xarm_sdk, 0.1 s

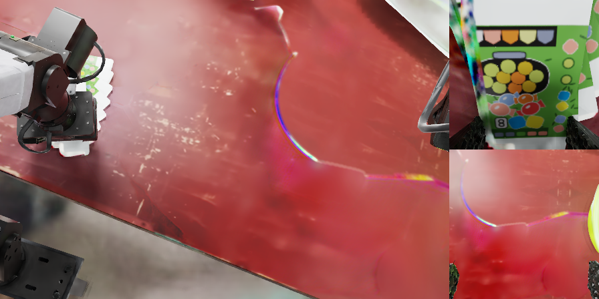R 274 -266 311, 47 0 -88, 2 -100 1, 94. L 215 220 17, 11 3 -99, 40 -92 2, 59. Camera -1 -2 705, 37 -3 -93, 30 -94 15
right.set_servo_cartesian([273.6, -266.5, 311.1, 179.4, -27.8, 1.3])
right.set_gripper_position(850)
left.set_servo_cartesian([215.3, 220.3, 16.9, 179.1, -6.5, 23.7])
left.set_gripper_position(535)

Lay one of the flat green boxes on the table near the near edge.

left.set_servo_cartesian([208.6, 220.4, 30.4, 180.2, -4.9, 23.8])
left.set_gripper_position(478)
